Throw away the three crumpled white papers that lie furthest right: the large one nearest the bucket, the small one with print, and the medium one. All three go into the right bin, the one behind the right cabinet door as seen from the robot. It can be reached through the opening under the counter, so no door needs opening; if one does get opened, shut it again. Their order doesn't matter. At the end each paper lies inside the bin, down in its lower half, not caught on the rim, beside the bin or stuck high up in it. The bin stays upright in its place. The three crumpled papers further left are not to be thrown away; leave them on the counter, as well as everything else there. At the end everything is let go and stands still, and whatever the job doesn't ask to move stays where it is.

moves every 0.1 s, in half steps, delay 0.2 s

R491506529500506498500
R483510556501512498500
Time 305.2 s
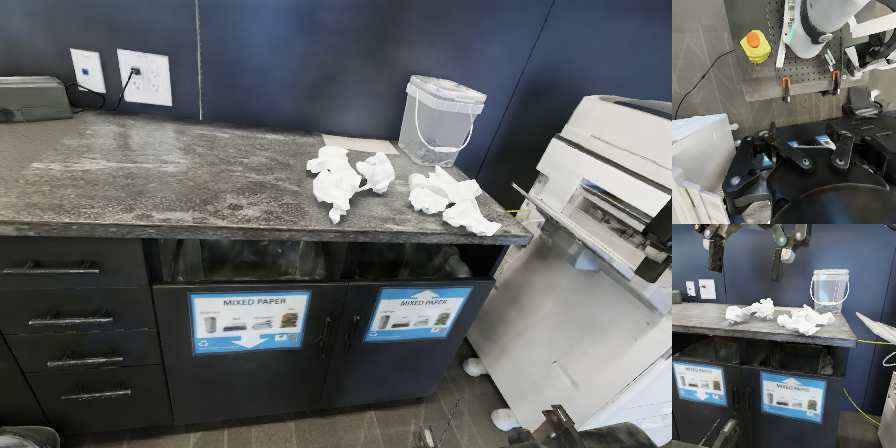C533 R610555323488598485401487492085e600457220

R482510558500512498500
R476512574500514498500
R475510587498518499500
R472512600500520498500
R477508580498516499500
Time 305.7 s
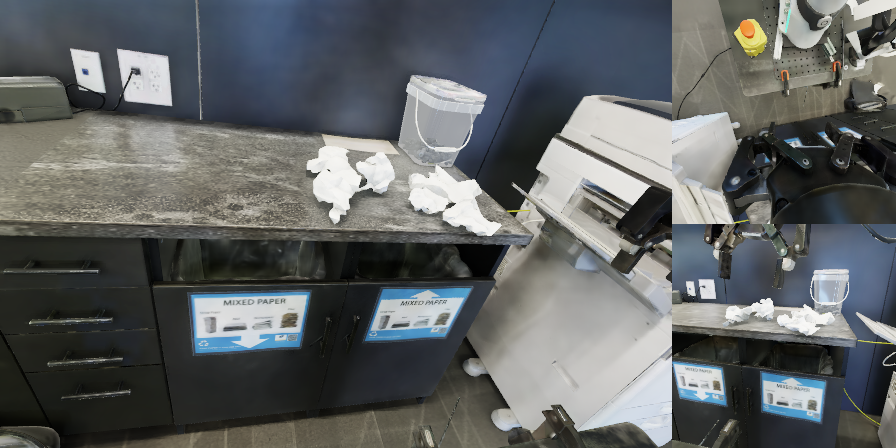C533 R608558332488599487401488498085e600454227

R476510585497516497500
R475510589497518497500
R472510600499520496500
R476508583500516498500
R474512585498518499500
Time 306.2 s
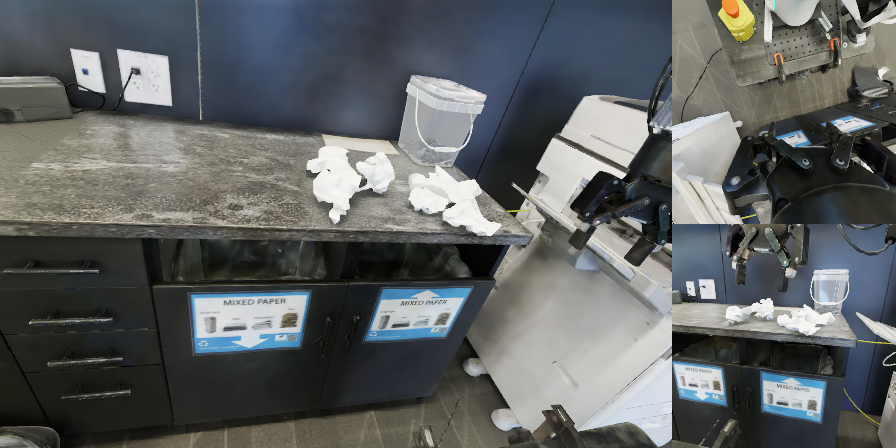C533 R604560346489599489401490507085e600449241

R474512591500520498500
R471512603500522498500
R476510583500516498500
R474512585500516498500
R474514591500518498500
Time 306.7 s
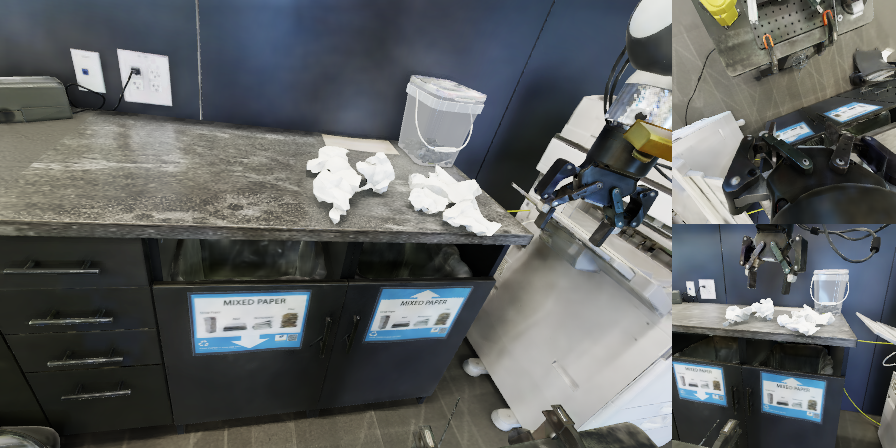C533 R600563359490599490402491516085e599447256

R469514603500522498500
R474510583500518498500
R473514587500518498500
R472516592501518498500
R469516603501520498500
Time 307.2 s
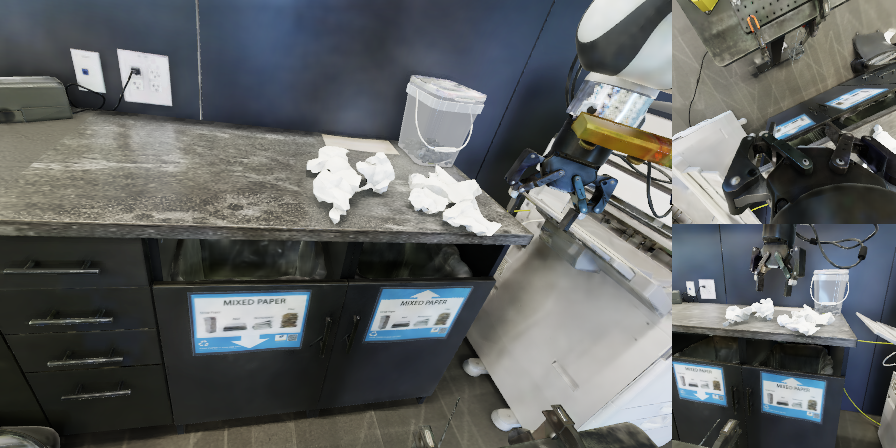C533 R596565373491599491403493525085e597448270

R472512584500516500500
R471514588500518500500
R472514592501520498500
R469514603501522498500
R472512584501518498500
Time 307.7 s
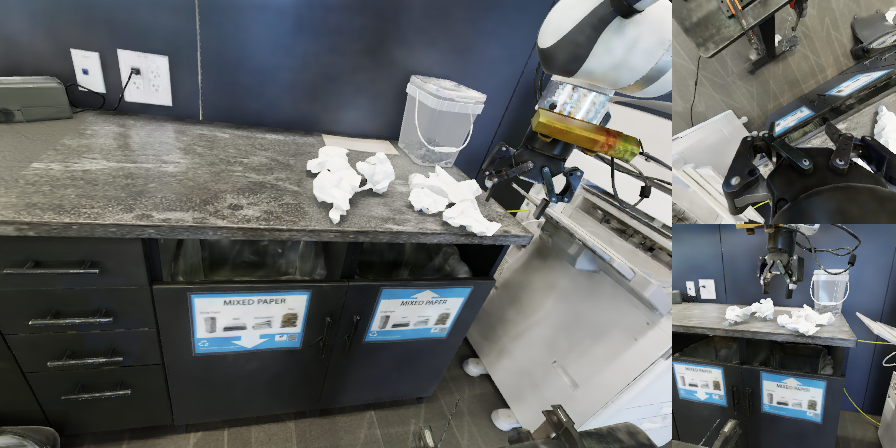C533 R593568386492599493406495534085e594450282

R471514588502518500500
R471516594502518500500
R469516603501520498500
R472514586500516500500
R471516588500518498500
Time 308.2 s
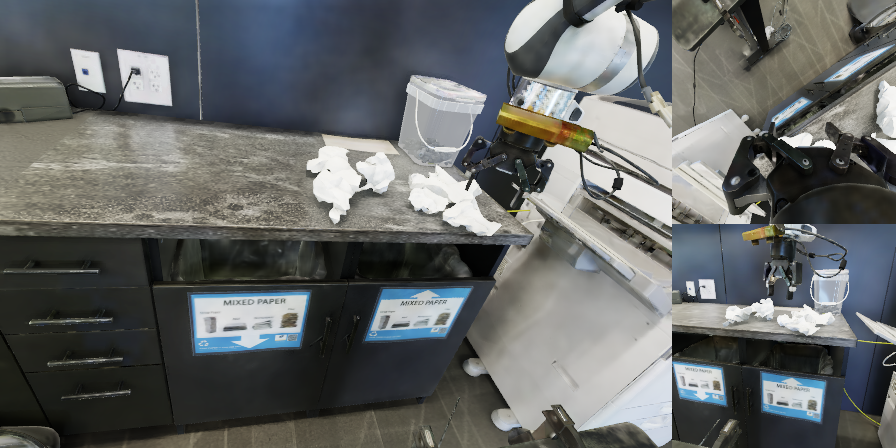C533 R589570400494600496410496543085e592454293

R470516590500520498500
R468516601500522498500
R473512579500516498500
R471514582498516499500
R470514584498518499500
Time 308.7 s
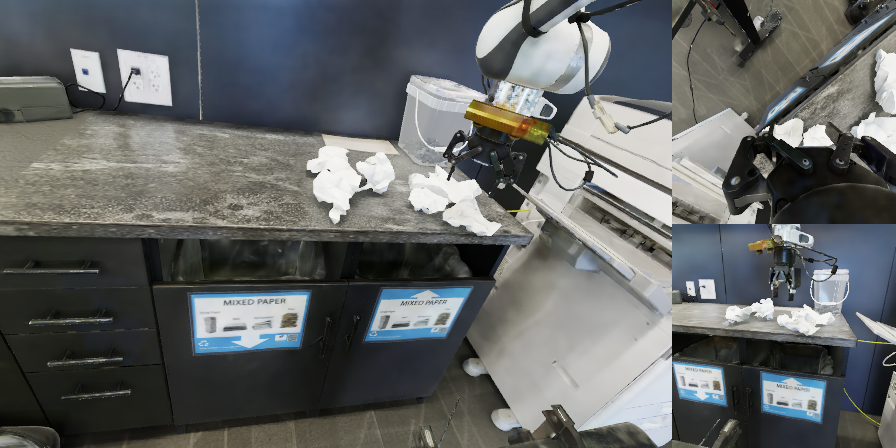C533 R584573415496600499414497552085e589461304

R468512593498520499500
R474510575496516499500
R473512573496516499500
R475512570496516499500
R476508568496516499500
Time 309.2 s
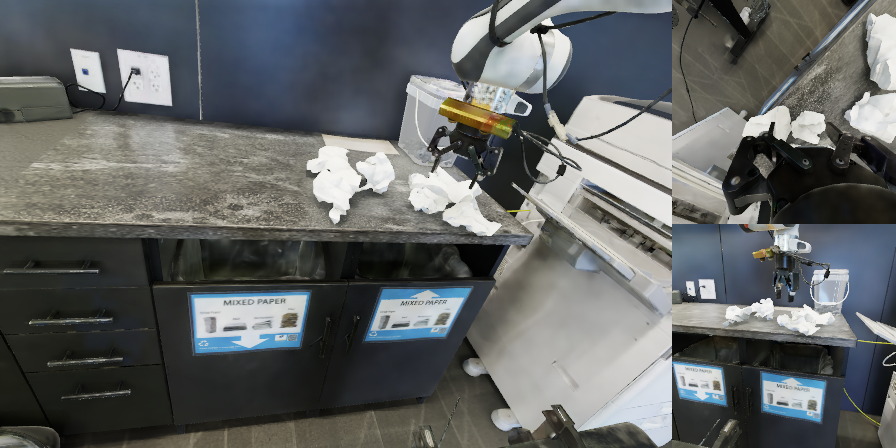C533 R581576428497600501419497559085e586469314

R477508564496516499500
R483506548496512499500
R485504539496510499500
R488502532496508499500
R489500528496508499500
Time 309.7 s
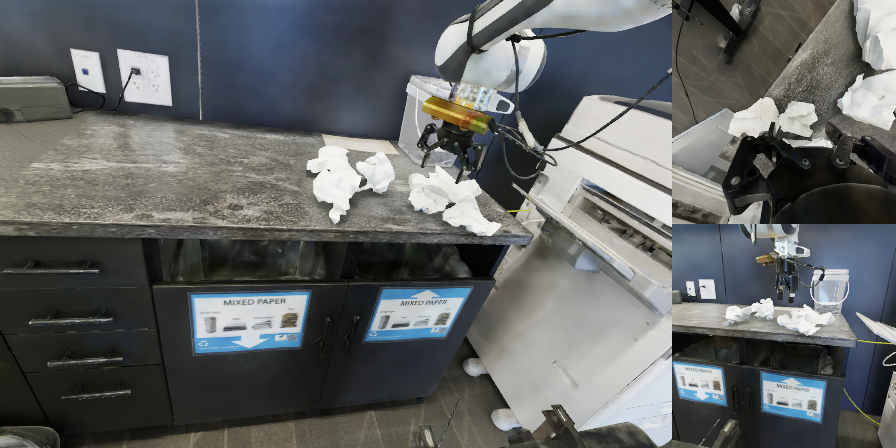C533 R578578438499600502423498564085e584477321

R488500526496508499500
R489500523496508499500
R489500523496508499500
R491500523495508497500
R492498518496508499500
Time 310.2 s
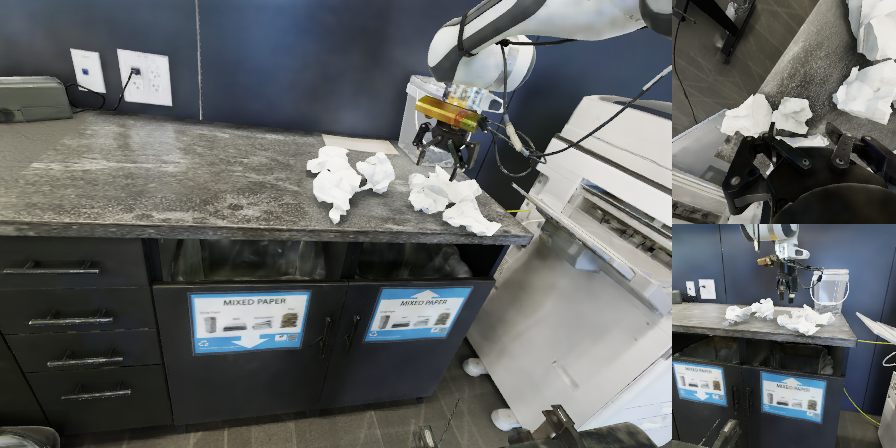C533 R576579442499600502425498566085e583481325

R495498512496506499500
R495498505496504499500
R496496501
R498494499
R498494499
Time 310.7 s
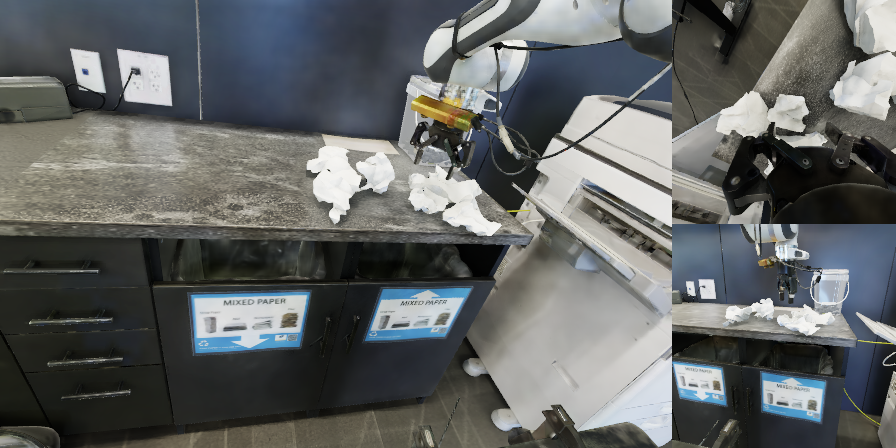C533 R576580445500600502426498567085e583484326

R498496500
hold
hold
hold
hold
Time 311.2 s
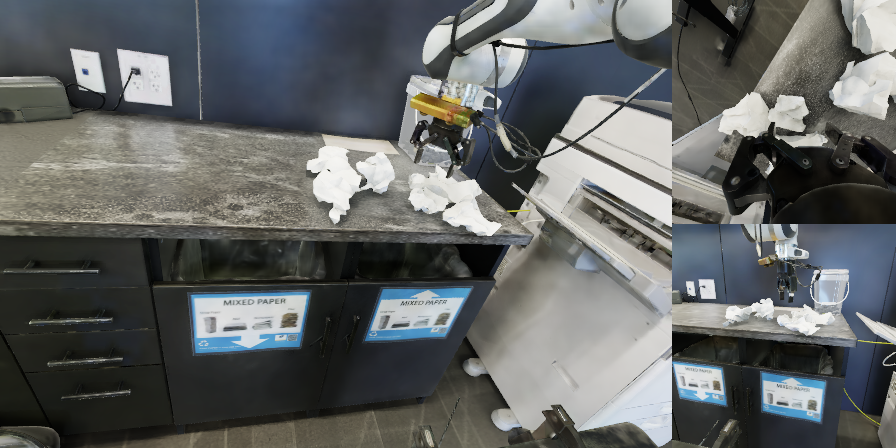C533 R575579445500600500427500568085e582485327

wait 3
R497516488
R495534479500502500500
R493552471
R492564467
R493568471
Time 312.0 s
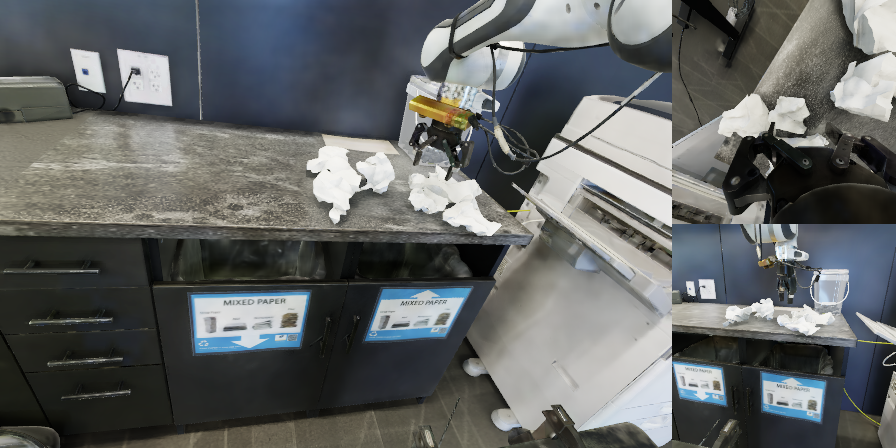C533 R575582443500600498427501569085e582485327

R493568473504502501500
R495566479506502500500
R496566485506502500500
R498560490506502500500
R499554494
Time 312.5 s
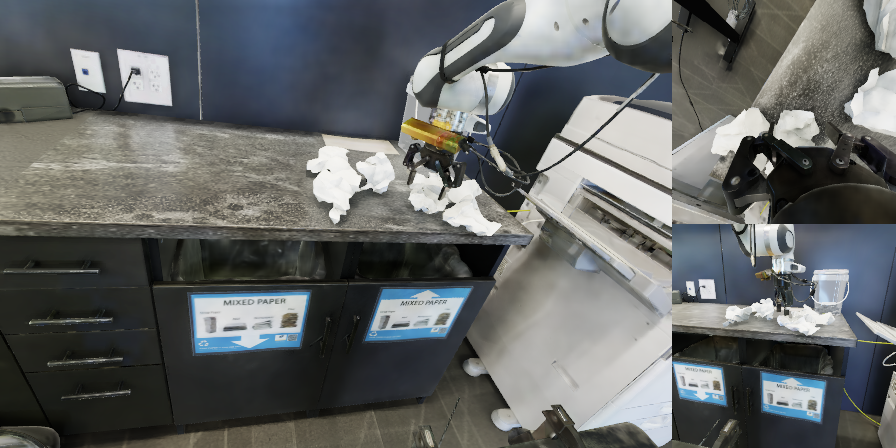C533 R574594439500600498428502569085e581486328

R497536497
R498520499
R496508499
R496502499507500502500
hold
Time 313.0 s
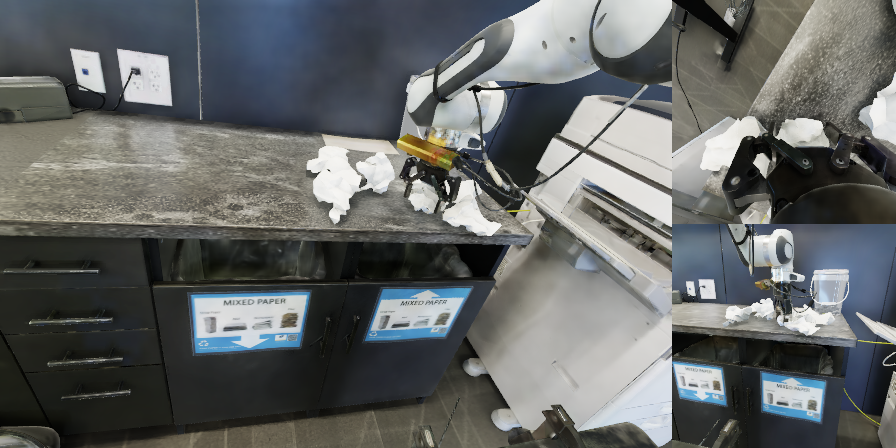C533 R574600438501600498429502570085e580488329

R497502497
R498498492502498501460
R498494492500498500460
R498492492500498500460
R499492496500498500460
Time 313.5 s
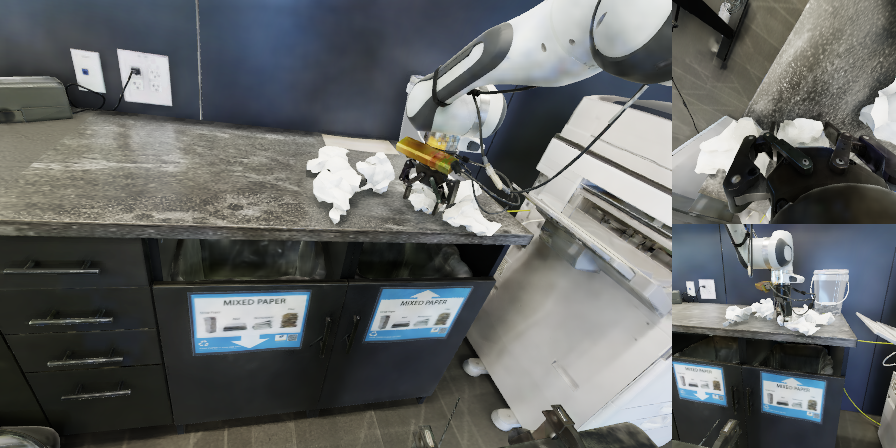C533 R574602439500600501429500570072e580487328

R501496498500500500460
R502500500500500500460
R502502501500500500460
R502504501
R503502503
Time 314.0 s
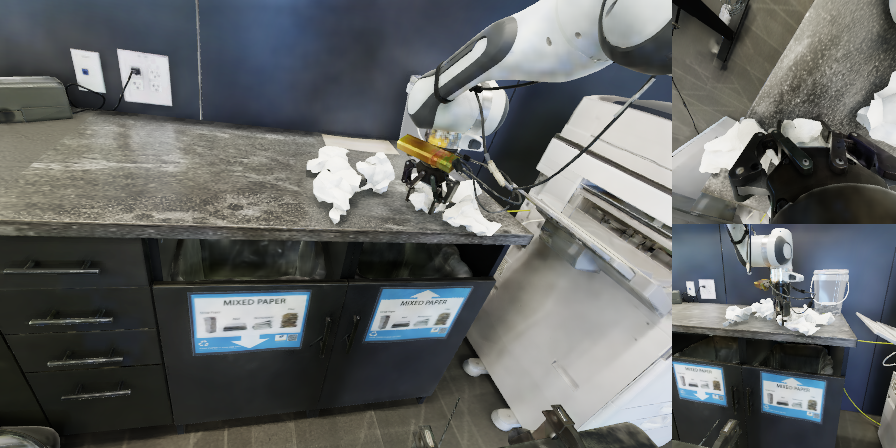C533 R573600438500600501429499570063e580486327

R501502504
R501502504
R501484504
R501466504
R501442504
R502424501
R503426495
R506436490493498498490
R507458488493530498490
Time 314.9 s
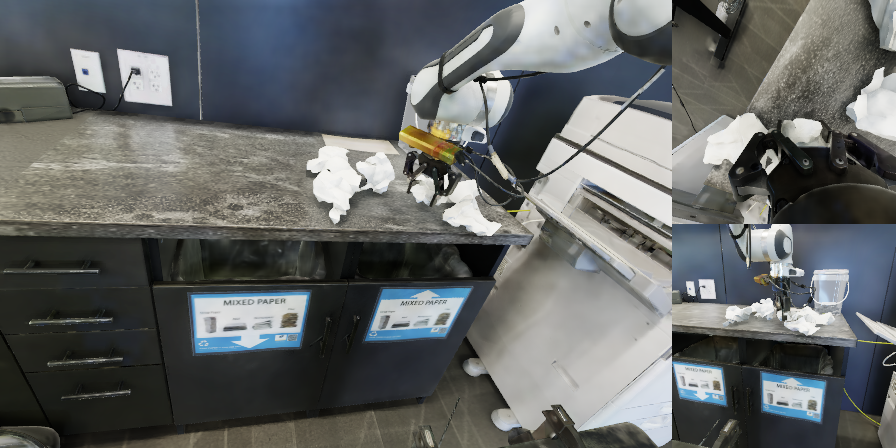C533 R573592440499600503429497570063e581483326

R508478490493560498490
R508492490493586498490
R502498491491598498490
R496500491492604500490
R494500493494606500490
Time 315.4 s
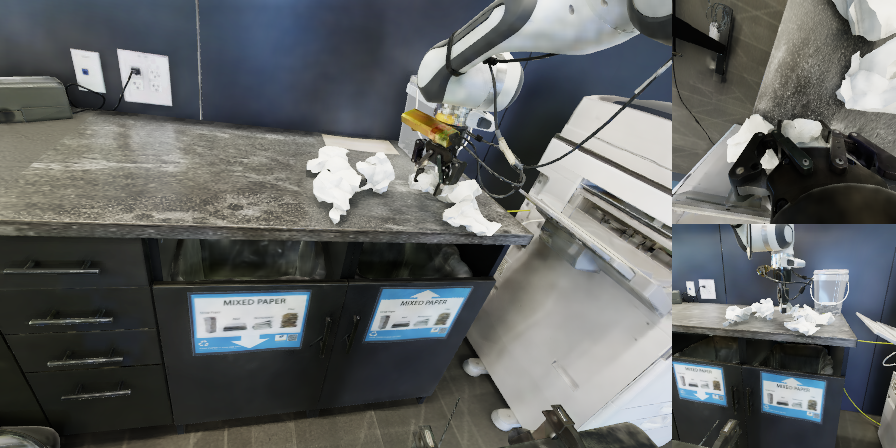C533 R574587439499600503456497590063e580481324

R495502497494578500490
R495504497494546500490
R495504497494522500460
R498504499494512500460
R496504499496508499460
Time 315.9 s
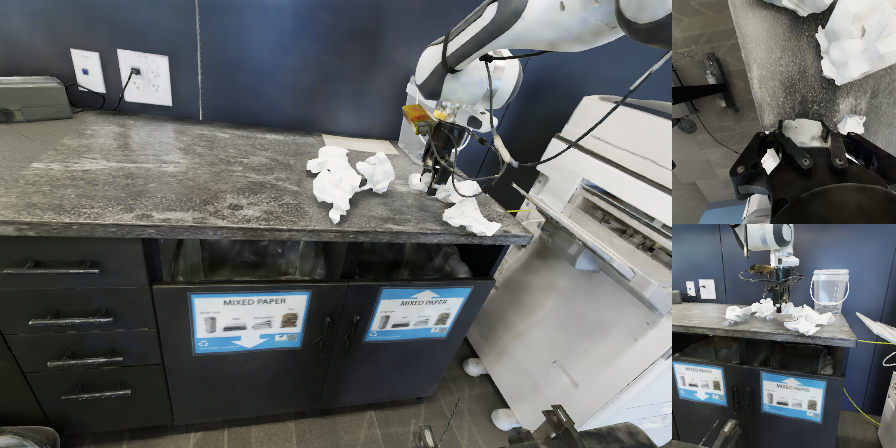C533 R574587438500600502498498600059e578481323

R496504499496506499460
R494502501496504499460
R495502503
R498500507
R500500506
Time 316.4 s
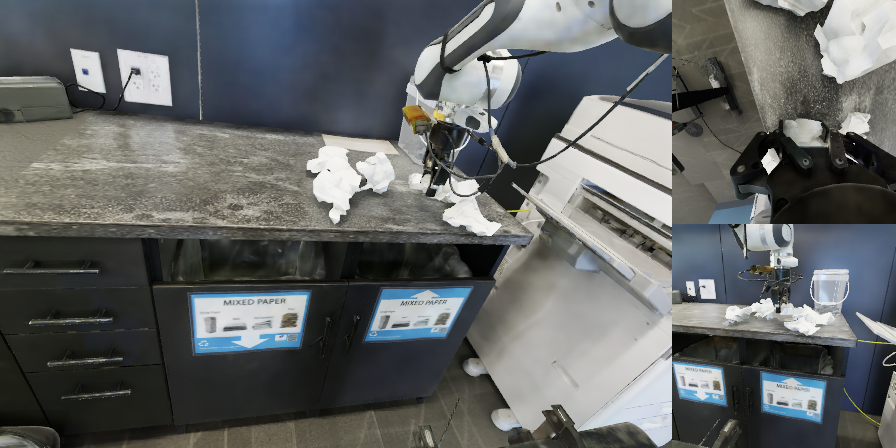C533 R573587437500600500501500600058e577481324

R503500503
hold
hold
hold
hold
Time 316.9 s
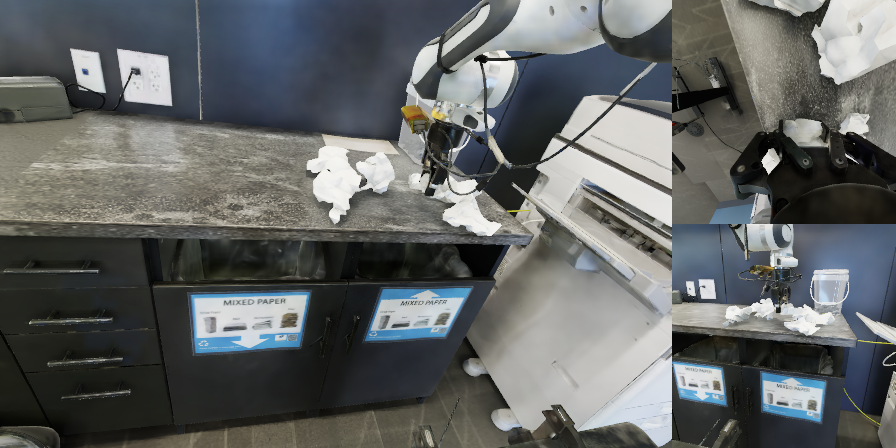C533 R573587438500600500502500600058e577482324

R494482475500506508490
R486466452500512515490
R481452426502520522490
R481442404503524526490
R484446405504522524490
R484454397507522527490
R482464389508526531490
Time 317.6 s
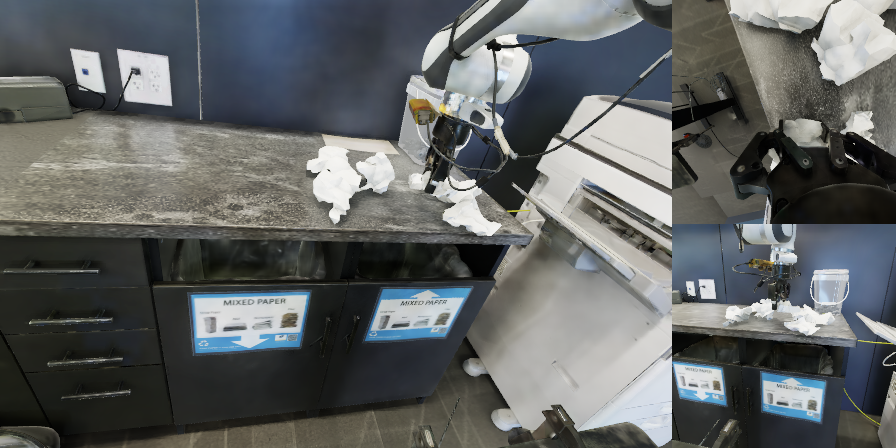C533 R571581431489599500512502599058e579475319

R483476403508522525490
R491488401509522527490
R495496400512524530490
R501514401513526536490
R511526398516526537490
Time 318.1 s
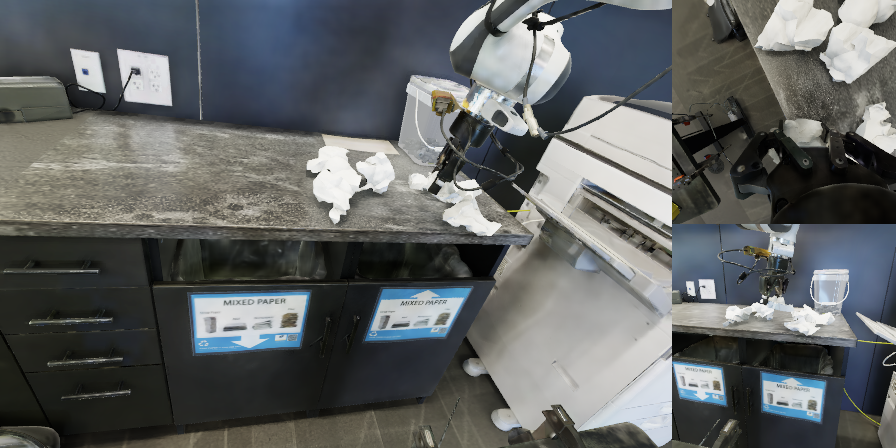C533 R568577418472596504527503596058e583464308

R519538406518526537490
R524548415519524534490
R525554428521522532490
R527560435522522529490
R529566445522520528490
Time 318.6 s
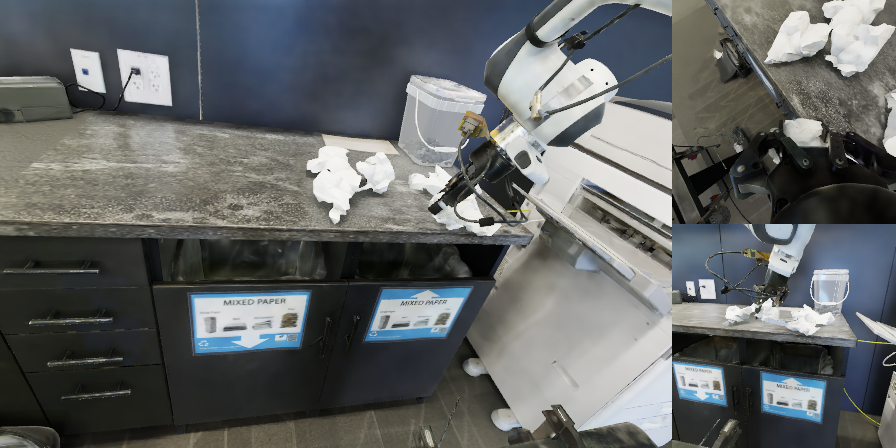C533 R569585407449584518542506590058e589459302

R533574450521520526490
R535588458521520526490
R533598460522520529490
R531602467523520531490
R532604471525520533490
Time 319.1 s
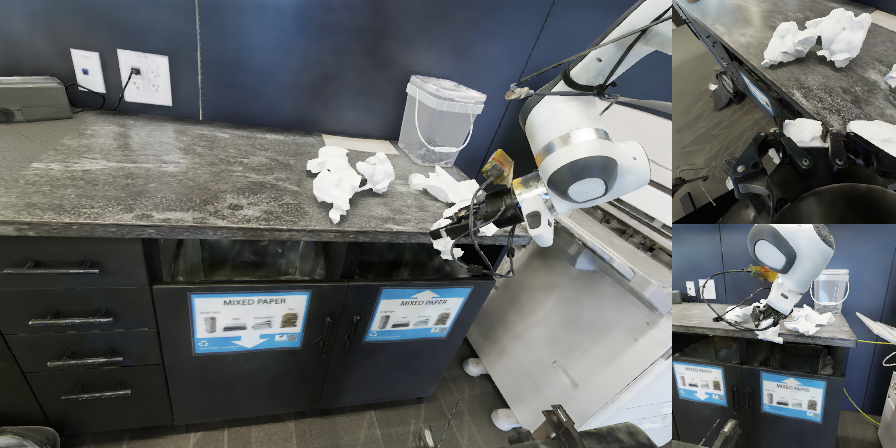C533 R572596402436566538554505584058e593462307

R528602480525520533490
R524598490527520532490
R519590501526520530490
R516582514526520530490
R511570526528520528490
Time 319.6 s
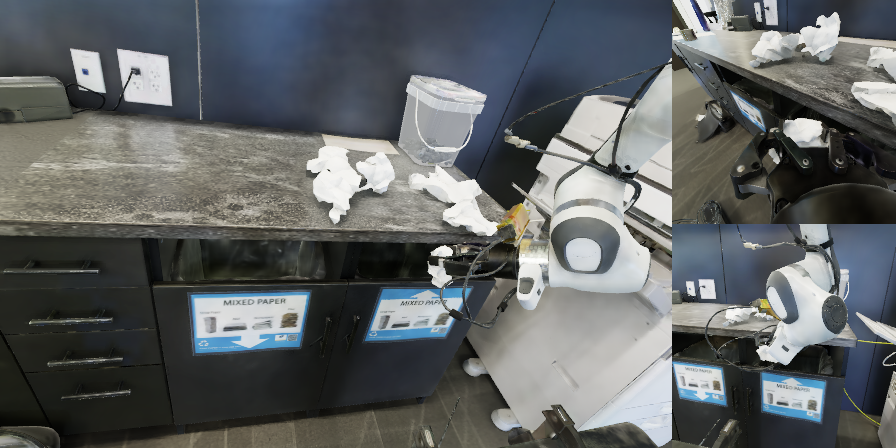C533 R577611402429540558565504576058e601475320

R508560533528520528490
R506548538527520526490
R504538540527522526490
R502530547527522524490
R500524549524524523490
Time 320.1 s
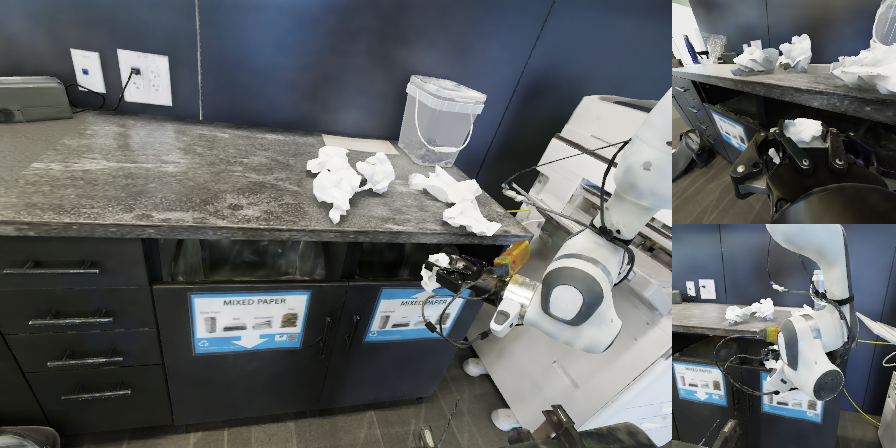C533 R580617411433513573574503567058e610493330

R497524561524524523490
R493526570522526523490
R489534577518524520490
R486540582515522519490
R486540566510516516490
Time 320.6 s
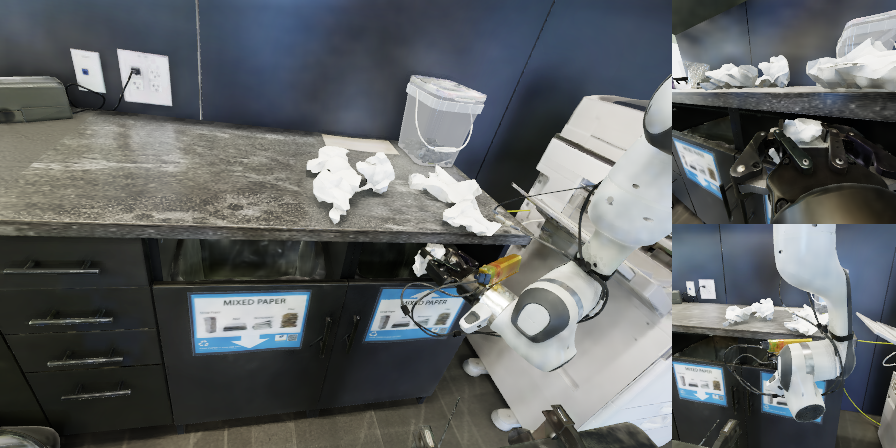C533 R581617425446489584584503554058e615509335

R486542568508514515490
R487544571508514515490
R488540557503512512490
R485542555503512512490
R483542556501510510490
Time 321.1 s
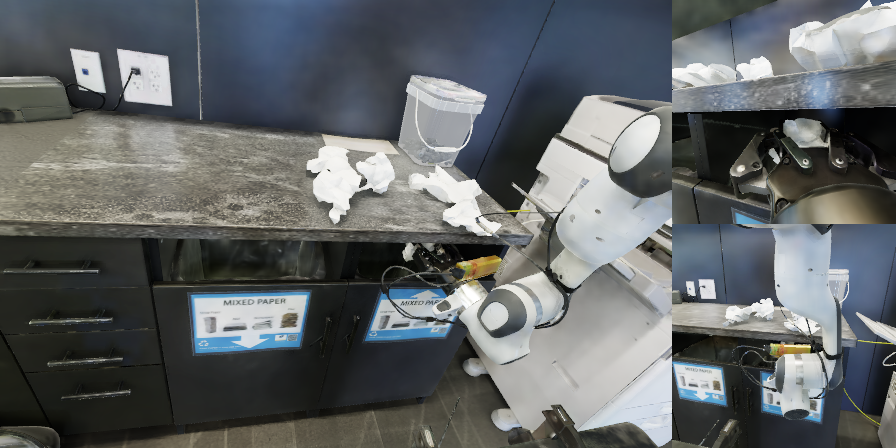C533 R580620440457476587589506545058e615523337

R483540539498506509490
R483538523493502506490
R484536508490500502527
R485534500488498503527
R483530496488498501527
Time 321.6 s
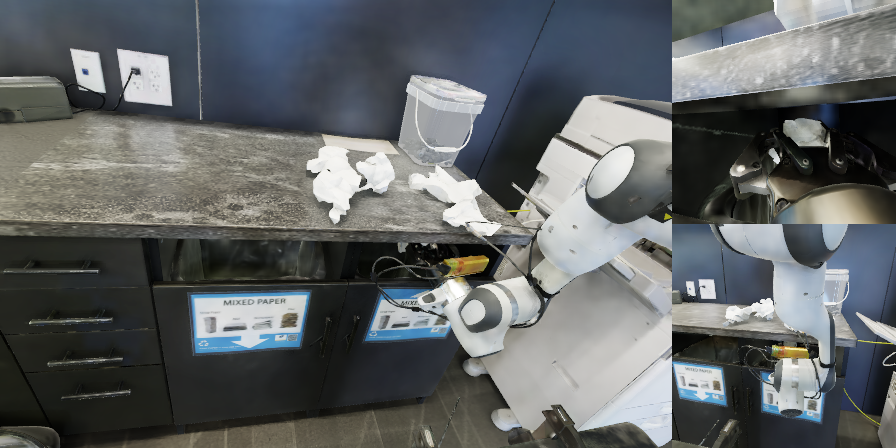C533 R580621447463470588591507541058e614532338

R482530494488498501520
R482526494488498501511
R488518495492498500500
R495510497
R499502496
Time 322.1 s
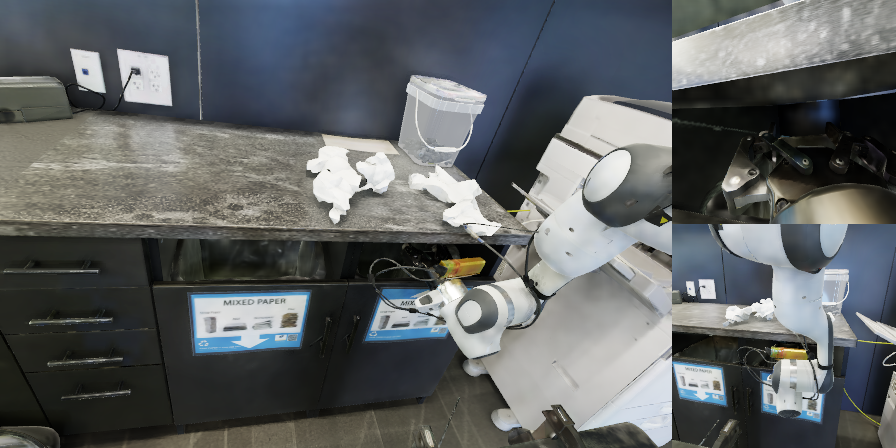C533 R578625447463473589591510541085e614533338

hold
hold
hold
hold
hold
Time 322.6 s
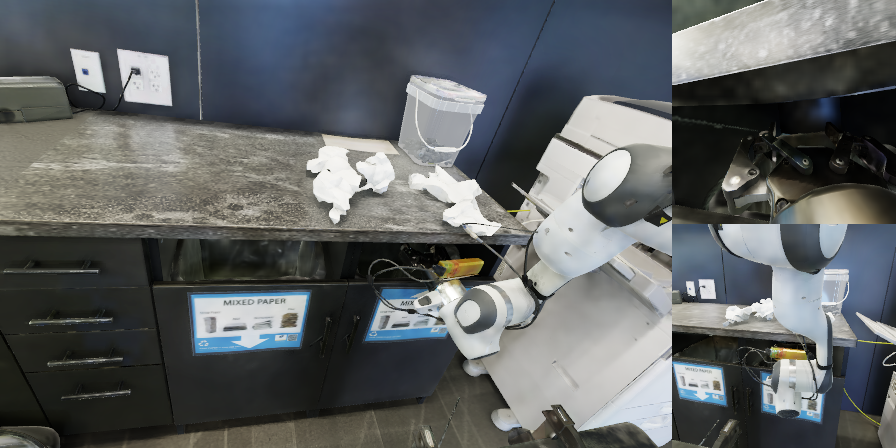C533 R578626447463474589591510541084e614532338

R514498474493496498500
R529500451486492493500
R546500430479486489500
R558494419474484486500
R554488422474484486500
R554480420471482485500
R549478417469480483500
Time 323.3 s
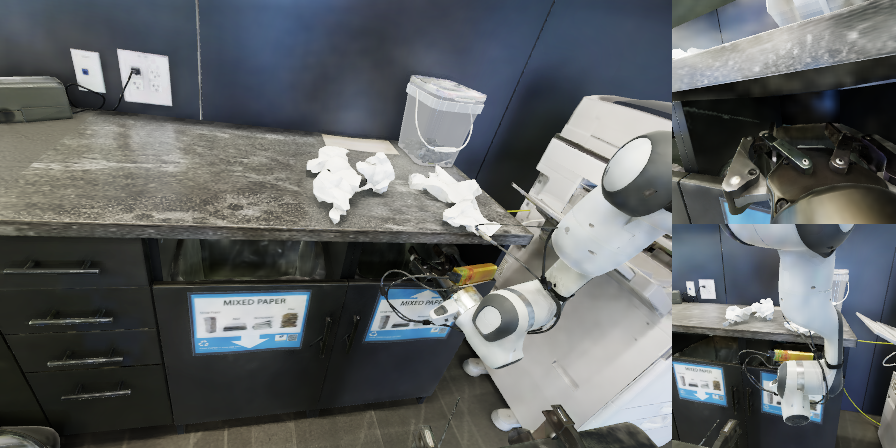C533 R586628437457485589589510545084e618525336

R539478428473482484500
R543470427473482482500
R547466426473480482500
R544468431473482484500
R547458432475482482500
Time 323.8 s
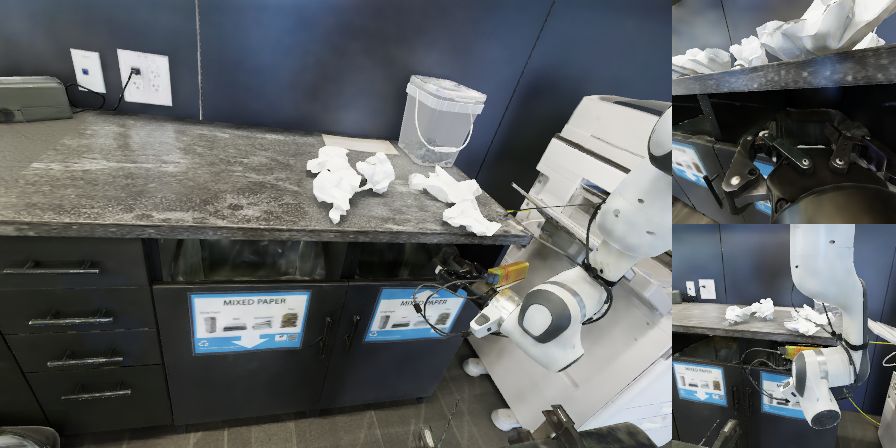C533 R596627425447505584584510553084e621509333

R546452430477484481500
R546448428477484481500
R549426425478482479500
R551404425477480475500
R545374443478478472500
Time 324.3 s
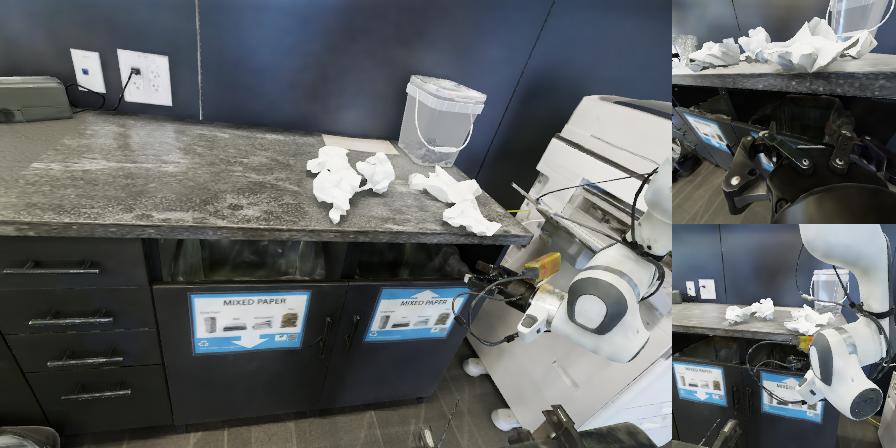C533 R607622413440524577580509560084e621493326

R536352462480476472500
R522348496484472471500
R510356524487470472500
R501400535491474480500
R497444538492480485500
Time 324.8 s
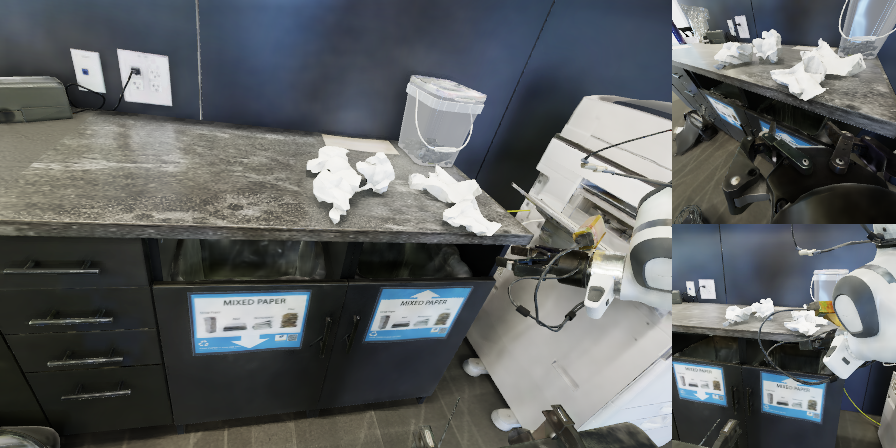C533 R617600407435543563571503570084e616475316

R498482533496486491500
R501504529497488495500
R501508529497490497500
R504510530497490497500
R502508532497490497500
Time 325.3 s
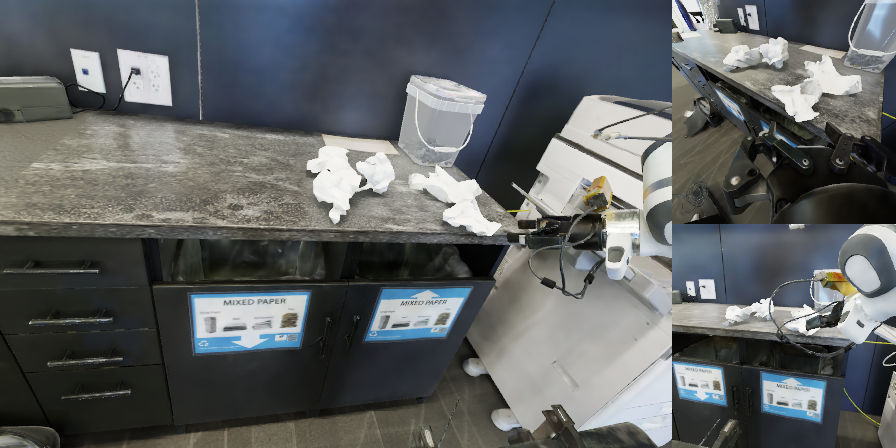C533 R618591412434548557565500576084e613469312

R500506533498490499500
R497504528498492499500
R495504522498492500500
R494506516500494500500
R493504514500494500500
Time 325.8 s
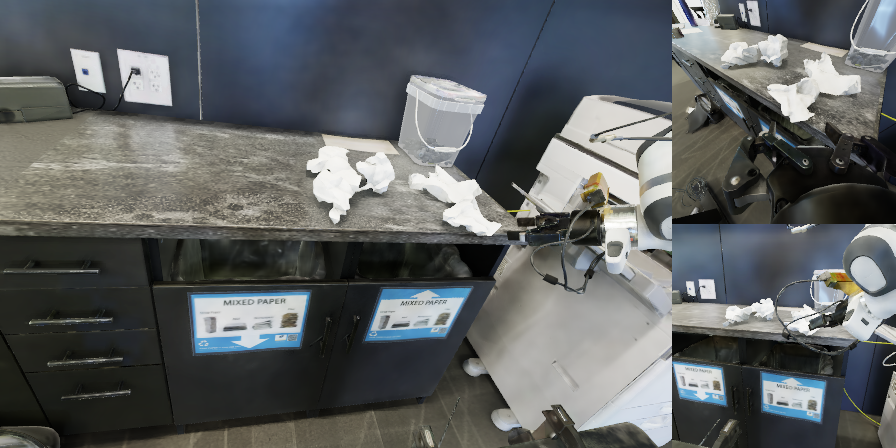C533 R619592414433550555564500577084e613471313

R493504512
R493502514
R493502512
R494502508
R497500503
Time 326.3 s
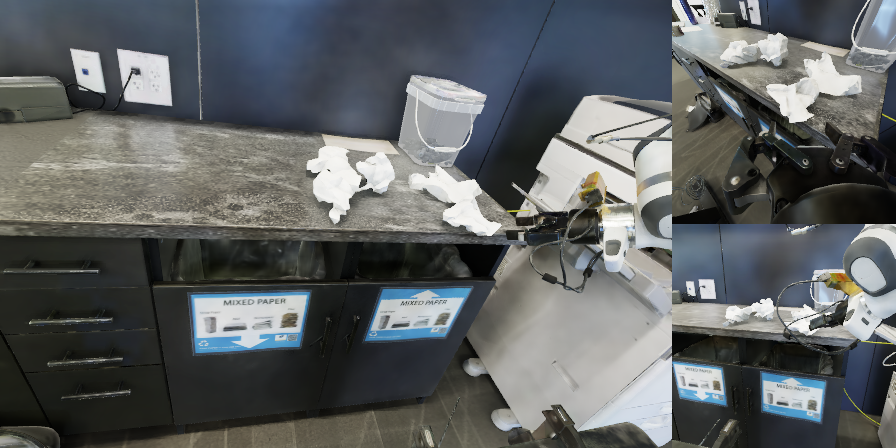C533 R619592416433551554563499578084e613472314

hold
R501496498
R501496498
R500496498
hold
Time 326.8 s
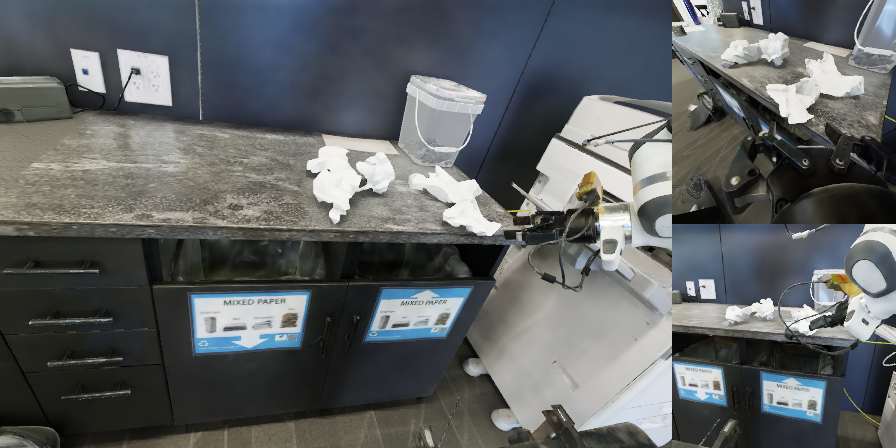C533 R618593416432550553561500579084e613473315

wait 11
R480508511
R463518524500502500500
R453528535
R455538542
R466544544499506496500
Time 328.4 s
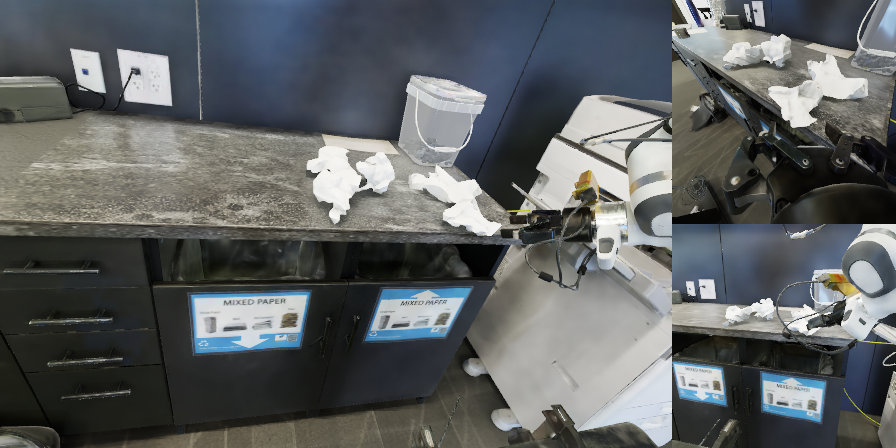C533 R614592417430549552560501580084e612473316

R474546544499506496500
R489540536499506496500
R499532529499506496500
R506526525499508494500
R510520522500508494500
